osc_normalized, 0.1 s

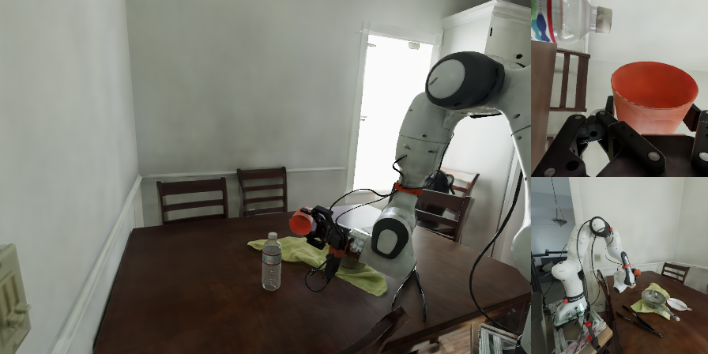R 589 -153 238, 98 9 18, -19 13 97, 70. Camera 167 573 556, 61 -77 -21, -78 -63 3

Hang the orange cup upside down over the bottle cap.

[0.030, 0.015, 0.016, -0.111, -0.032, 0.005, 0.28]
